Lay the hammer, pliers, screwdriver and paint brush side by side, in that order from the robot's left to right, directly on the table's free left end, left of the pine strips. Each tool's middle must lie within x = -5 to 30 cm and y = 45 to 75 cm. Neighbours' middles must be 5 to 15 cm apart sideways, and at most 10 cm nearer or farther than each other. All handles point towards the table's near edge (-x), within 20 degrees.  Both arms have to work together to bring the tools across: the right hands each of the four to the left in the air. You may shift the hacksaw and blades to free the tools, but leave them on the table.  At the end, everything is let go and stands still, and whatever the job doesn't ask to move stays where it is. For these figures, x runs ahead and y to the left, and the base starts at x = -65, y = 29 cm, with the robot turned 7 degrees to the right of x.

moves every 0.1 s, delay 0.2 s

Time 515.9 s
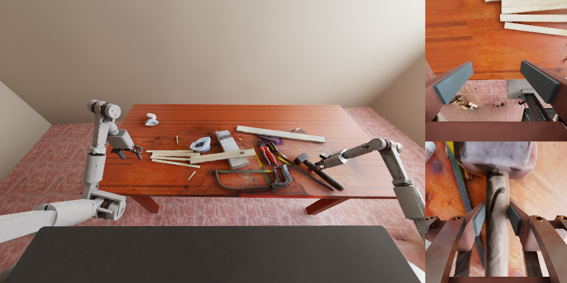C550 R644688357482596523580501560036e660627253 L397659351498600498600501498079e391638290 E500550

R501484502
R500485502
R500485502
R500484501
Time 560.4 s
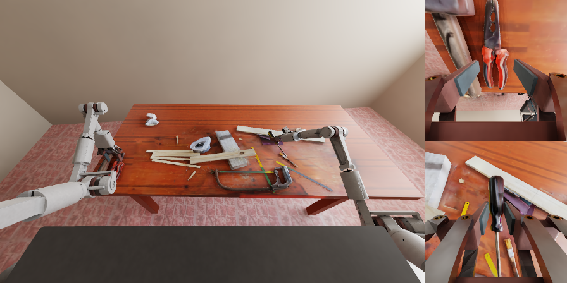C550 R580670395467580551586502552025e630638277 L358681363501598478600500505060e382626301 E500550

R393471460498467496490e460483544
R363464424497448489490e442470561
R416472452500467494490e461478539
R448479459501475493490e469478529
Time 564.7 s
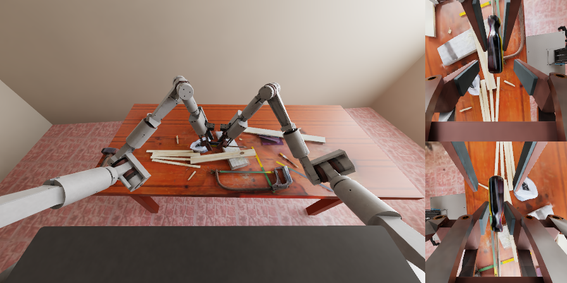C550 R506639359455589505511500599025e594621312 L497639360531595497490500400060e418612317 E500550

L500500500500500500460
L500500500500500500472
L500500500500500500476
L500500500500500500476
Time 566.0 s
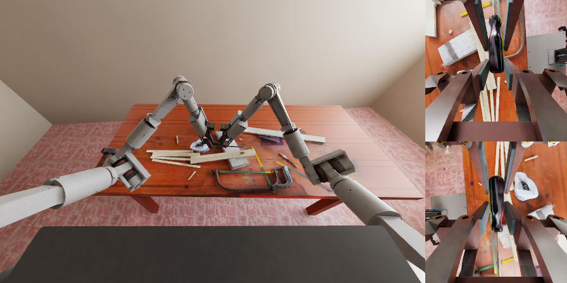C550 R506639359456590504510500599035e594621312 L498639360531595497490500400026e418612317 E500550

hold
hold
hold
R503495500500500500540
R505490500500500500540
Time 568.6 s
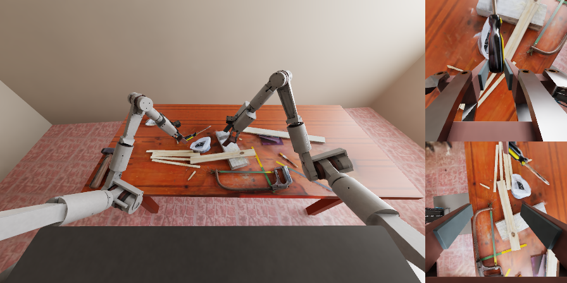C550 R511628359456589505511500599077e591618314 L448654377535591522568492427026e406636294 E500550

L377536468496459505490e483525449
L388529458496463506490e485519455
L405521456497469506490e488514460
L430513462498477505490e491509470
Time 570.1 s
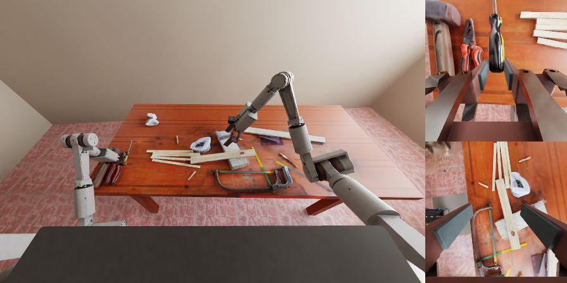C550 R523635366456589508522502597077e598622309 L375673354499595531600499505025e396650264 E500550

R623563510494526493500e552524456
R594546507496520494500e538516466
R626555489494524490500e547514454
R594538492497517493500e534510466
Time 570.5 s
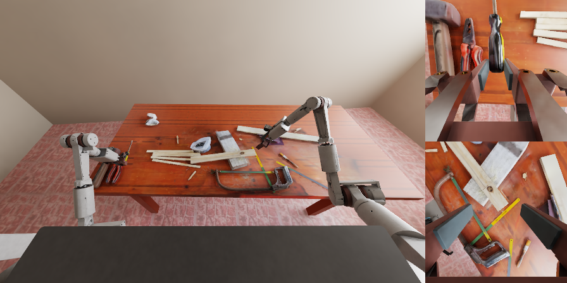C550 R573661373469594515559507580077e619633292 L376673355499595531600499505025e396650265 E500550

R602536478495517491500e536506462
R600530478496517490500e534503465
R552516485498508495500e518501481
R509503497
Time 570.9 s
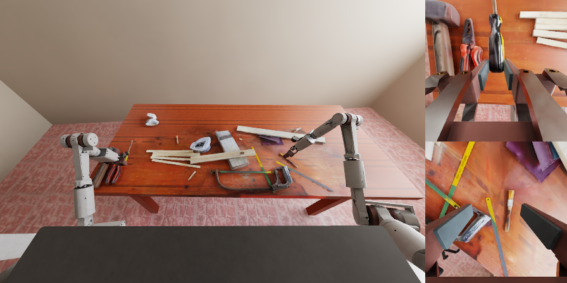C550 R618677367487598516579501561077e632636279 L375673354499595531600499505025e396650265 E500550

hold
hold
hold
R500504500500500500460 L500505500
R501509500500500500460 L500510500
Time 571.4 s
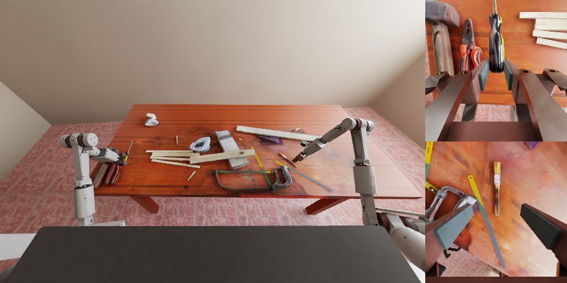C550 R620678366488598516580500560077e635637275 L375673354499595531600499505025e396651264 E500550

R500510500500500500460 L501512500
R500510500499500500474 L501513500
R500510500499500500490 L500513499e511503494
R500510500 L500512499e513503494
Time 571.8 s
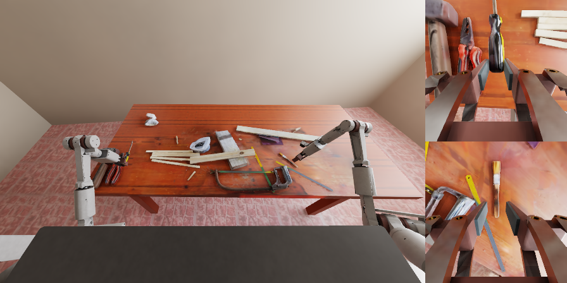C550 R620681367488598516580500560026e635637274 L375678355499595531600499506025e397651262 E500550

R500510500 L501512500501499500490
R500511500 L500513500
R500511500 L500513499
R500510499 L500512499
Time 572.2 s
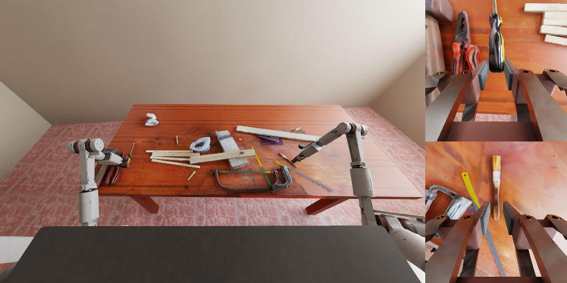C550 R621685367488598516580500560023e635638274 L375682355499595532600500506025e400652260 E500550

R500510499 L501512499
R500510500 L500512499e509501498
R500509500 L500510499e509501499
R500507500 L501507500
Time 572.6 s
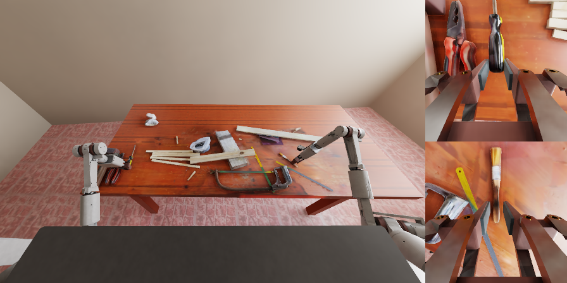C550 R621689367488598516580500560023e634639272 L375687355498595532600500506025e401653257 E500550

R500505499 L500505500
R500503499 L500504500
R500502500500500499477 L500502499499500500514
R500501500500500499477 L500501499499500500514
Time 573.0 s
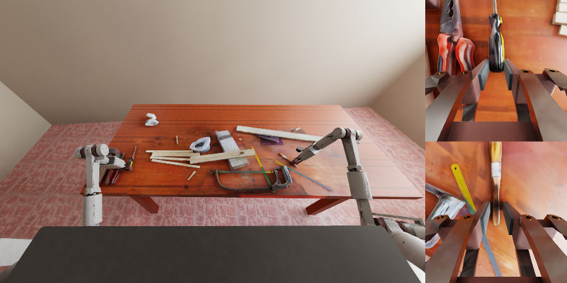C550 R621692367488598516580500560023e634639272 L375690355499595532600499506025e403653257 E500550

R499501499500500500487 L500500501500500500512
R498502499500500500489
R500500499500500500489
R500501499500500500489
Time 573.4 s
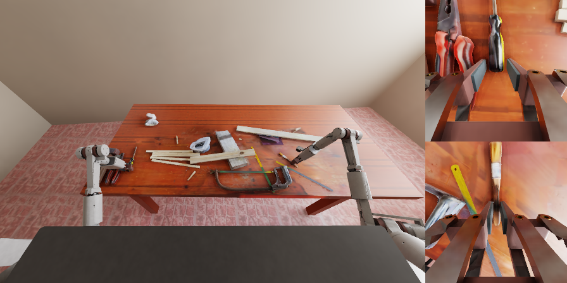C550 R621692367488598516580499560012e634639271 L375691355499595531600499506037e403653257 E500550

hold
R500495500 L500495500
R500489499 L500490500
R500486500 L500489501e506499507
R500486501 L500489501e507499507
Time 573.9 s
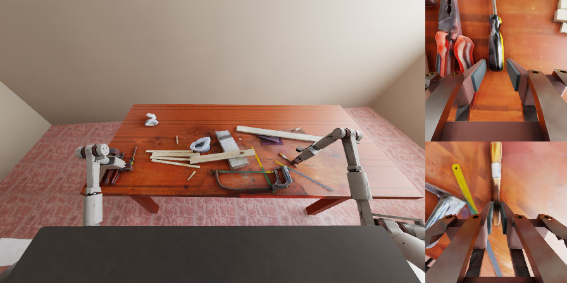C550 R620690366488598516580500560012e634639272 L375689355499595531600499506037e403653258 E500550

R501486501 L501489501501499500511
R501486501 L500489500501498500511
R500486501 L500489500500493500507
R500486501 L500489501500487500500
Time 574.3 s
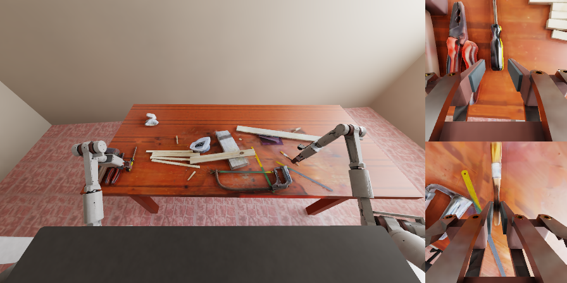C550 R620684366488598516580500560012e634638273 L375684355498595532600500507047e406652260 E500550

R500486501 L501489501500486500500
R500486501 L501489501500486500500
R500492501 L501493501501492500500
R500498501 L502498501
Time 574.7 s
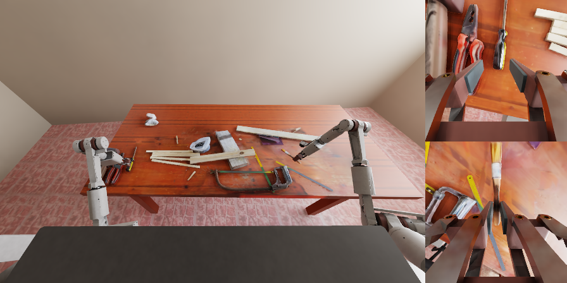C550 R620679367488598516580500560012e635637275 L374680355491595530596500528047e410651263 E500550

hold
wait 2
R496500501e498500503
R482499503499501501490e493500507
R463497506498501503490e487500513
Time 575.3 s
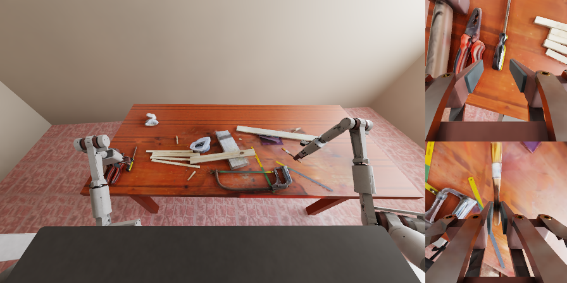C550 R620678367488598516580500560012e634637277 L375679355491595531595500530047e412651265 E500550

R445494509498501504490e480500518
R431491509498502504490e473500522
R420488508499502503490e469498525
R411484505499501503490e465496528
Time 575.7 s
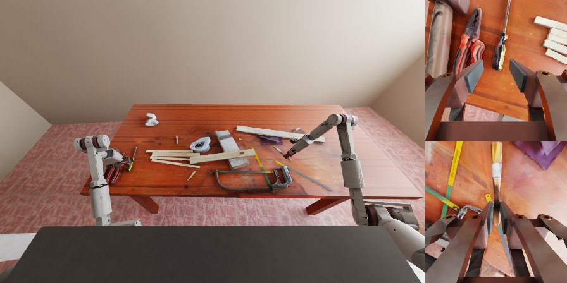C550 R598676370484598513582506557012e626636284 L375679355491595531595500530047e412651265 E500550

R407480500498501503490e461493530
R406477496498502501490e458489531
R407475491e457486531
R411474486500501499490e457484528
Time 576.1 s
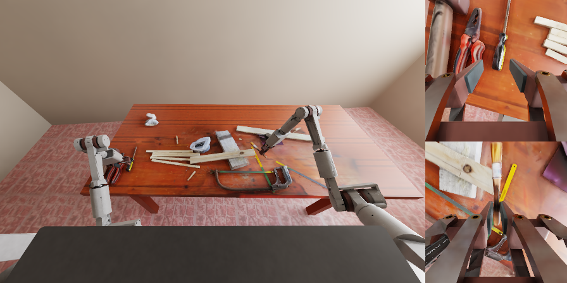C550 R560668370482598511585510552012e611633296 L375679355491595531595500530047e412651265 E500550

R419475481501502498490e458482525
R427475478502501497490e460481523
R436478477502501497490e462480520
R446481478503502497490e466481516
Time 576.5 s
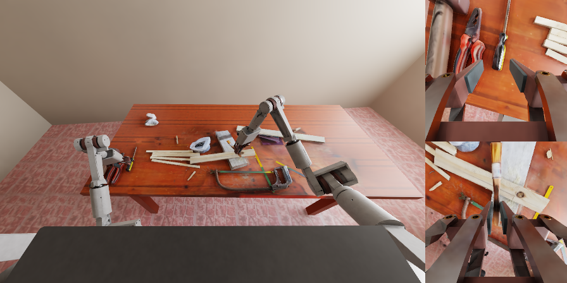C550 R525657362485598512587508549012e594627306 L375679355491595531595500530047e412651265 E500550

R457484480503502496490e471483513
R466487483503501497490e476485510
R476491487503501498490e483489506
R487496492e490494503
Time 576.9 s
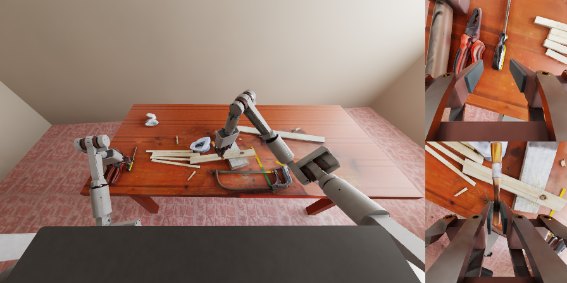C550 R505650354490598517589502546012e582620312 L375679355491595531595500530047e412651265 E500550

R495498497e496498501
hold
hold
hold
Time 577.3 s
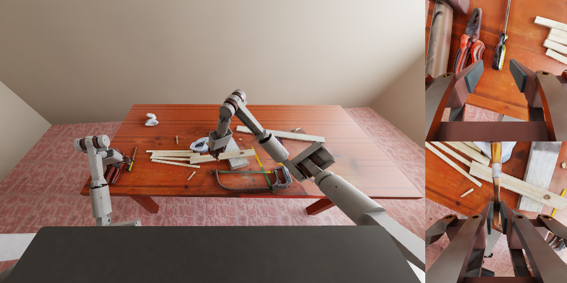C550 R502649352491598518589500545012e578618313 L375679355491595531595500530047e412650265 E500550

hold
L505499504500501499500e499499503
L519496517502502496500e499497510
L538490534504504493500e499494518
L559483547505507490500e499491527
L576476554505509488500e499487534
L592468555504510487500e499483540
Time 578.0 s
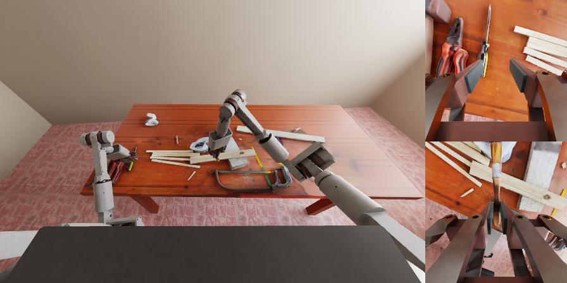C550 R502649352491598518589500545012e578618313 L391675367503594535596488524047e411648272 E500550

L605461549503511486500e499478544
L613457539501513486500e499474546
L616456525497514487500e500468549
L613457510494513490500e501462550
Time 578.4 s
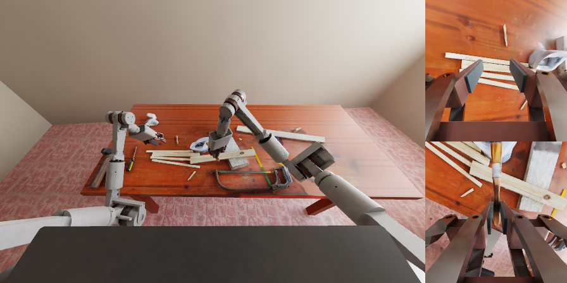C550 R502649352491598518589500545012e578618313 L436660388529589536594466508047e411639289 E500550

L604461494491511493500e501458548
L593468481488509497500e501453547
L576476473486506501500e501450544
L559484467485503505500e502447540
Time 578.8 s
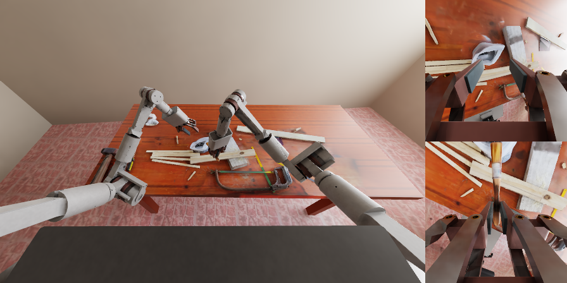C550 R502649352491598518589500545012e578618313 L478645387544588519590455500047e411624307 E500550

L541491466485499508500e502447534
L524497470486496512500e503446530
L510500475486492513500e504447525
L500500481488489514500e503449520
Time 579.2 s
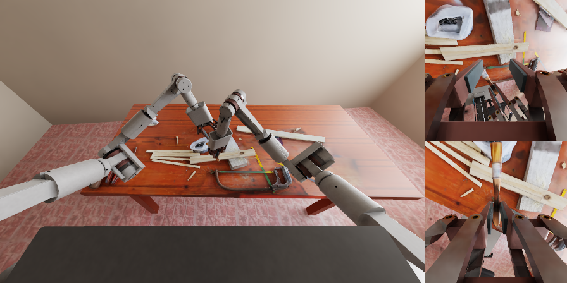C550 R502649352491598518589500545012e578618313 L502640370534594494594467511047e412600324 E500550

L493500486491488514500e503452516
L489499492492487512500e502459512
L486499497494488511500e502465508
L487499499496489509500e501472506
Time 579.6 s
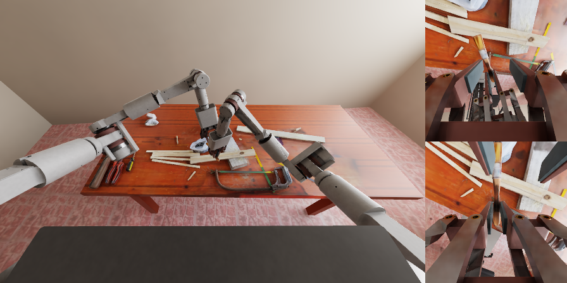C550 R502649352491598518589500545012e578618314 L500641363518597482594489533047e413580332 E500550

L490498501498491506500e501479504
L494498501499495504500e500488502
L497499501e501495501
hold
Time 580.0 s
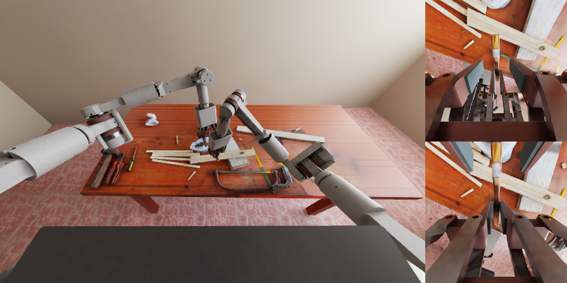C550 R502649352491598518589500545012e578618314 L496641363510597480589500546047e414571334 E500550

hold
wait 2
R498494501
R497489502
R497487502
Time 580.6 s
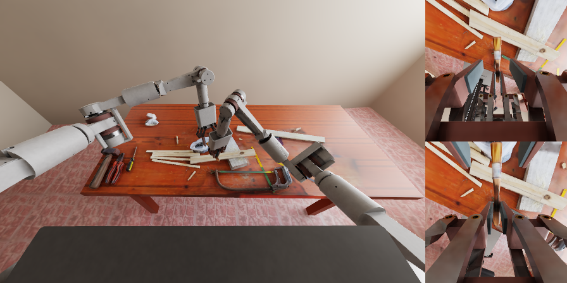C550 R502648352491598518589500546012e577617314 L496640363510598480589500546047e414570334 E500550

R498486502e487499497
R498486501e485501496
R497486499
R499492500
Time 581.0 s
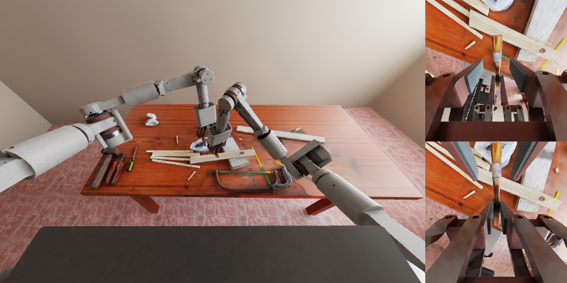C550 R501642352491598518589500545012e574615315 L496640363510598480589500546047e414570334 E500550

R500498501
hold
hold
L500501500500500500460
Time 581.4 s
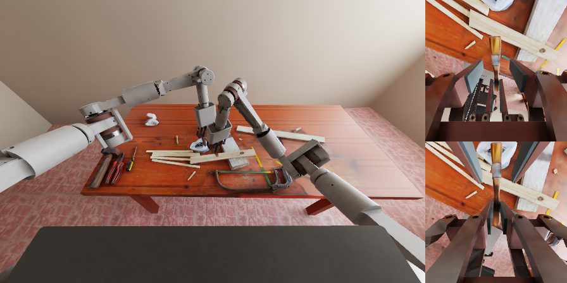C550 R501640353491598518589500545012e573614315 L496640363510598480589500546047e414570334 E500550

L500500500500500500460
L500500500500500500466
L500500500500500500485
L500500500500500500487
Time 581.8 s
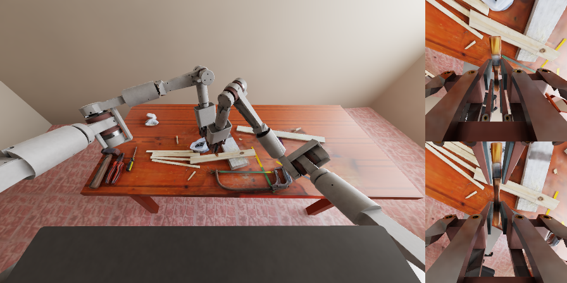C550 R501640353491598518589500545012e573614315 L496640363510598480589500546015e414570334 E500550

L500501500500500500487
L500500500500500500487
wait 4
R500500500500500500514
R500500500500500500514
R500500500500500500512
hold
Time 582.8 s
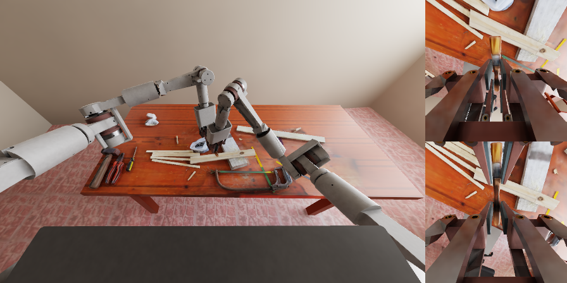C550 R501640353491598518589500545022e573614315 L496640363510598480589500546014e414570334 E500550

hold
hold
hold
R500494498500500500540
R501488498500500500540
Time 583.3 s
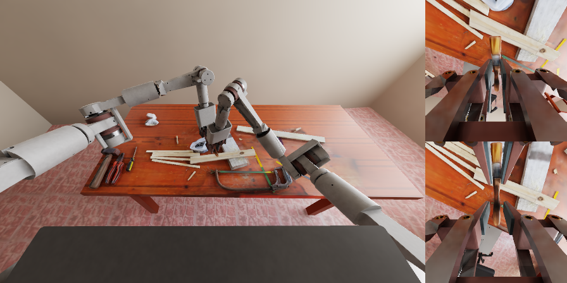C550 R501640353491598518589500545024e572614315 L496640363510598480589500546014e414570334 E500550

R501487498500500500540
R501487498500500500523e490499498
R501486498501500500511e489500497
R499486496
